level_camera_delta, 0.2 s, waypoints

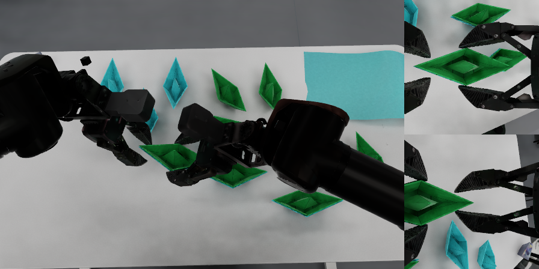R -70 743 281, -68 71 16, 23 0 97, 67. L -128 730 292, 39 92 -9, -21 0 -98, 33. Camera 857, 0 91 42, 100 0 0

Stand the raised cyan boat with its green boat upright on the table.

R554501513500500500497 L468497515500471484506
